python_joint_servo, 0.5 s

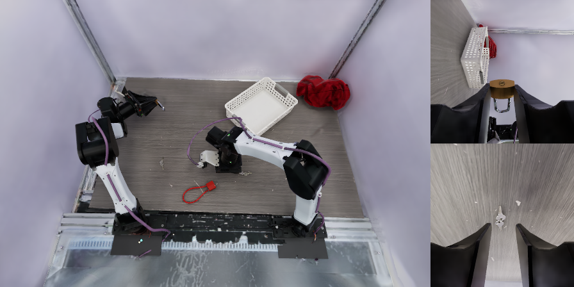R joints 50 109 79 -58 -1 -43, 224 -62 51, 0 4 -100, 100 6 0, 34. L joints 18 123 64 58 64 -90, 485 286 157, 69 -72 -1, 2 1 100, 30. Camera -138 22 933, 48 0 -88, 1 -100 1
right.servo_j([0.879, 1.901, 1.376, -1.015, -0.021, -0.744])
right.gripper.move(0.034)
left.servo_j([0.315, 2.139, 1.109, 1.007, 1.119, -1.568])
left.gripper.move(0.030)

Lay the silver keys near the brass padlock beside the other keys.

right.servo_j([0.853, 1.835, 1.312, -1.054, 0.001, -0.820])
left.gripper.move(0.000)
